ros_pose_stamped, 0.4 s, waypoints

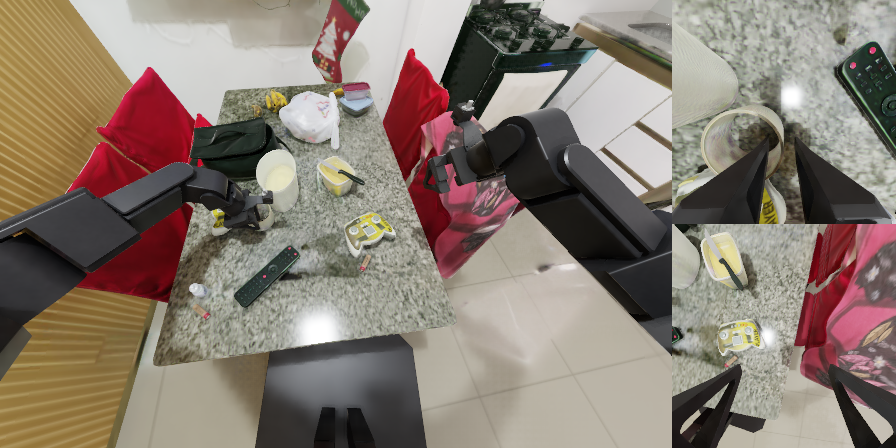R 545 -210 239, 39 14 -91, 34 -94 1, 99. L 539 265 45, 5 -26 -96, -98 -18 0, 30. Base. Camera 218 24 581, 52 1 -86, 2 -100 0
right_pose: {position: {x: 0.5452, y: -0.2102, z: 0.2387}, orientation: {x: -0.962, y: -0.171, z: -0.209, w: 0.035}}
right_gripper: {position: 0.0989}
left_pose: {position: {x: 0.5389, y: 0.2647, z: 0.0452}, orientation: {x: 0.760, y: -0.636, z: 0.104, w: 0.084}}
left_gripper: {position: 0.0295}
base: {forward: 0.0000, left: 0.0000, turn_left: 0.000}

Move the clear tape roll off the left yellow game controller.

right_pose: {position: {x: 0.5450, y: -0.2104, z: 0.2383}, orientation: {x: -0.963, y: -0.164, z: -0.209, w: 0.037}}
left_pose: {position: {x: 0.5378, y: 0.2636, z: 0.0394}, orientation: {x: 0.760, y: -0.636, z: 0.103, w: 0.082}}
left_gripper: {position: 0.0000}
base: {forward: -0.0006, left: 0.0000, turn_left: 0.000}
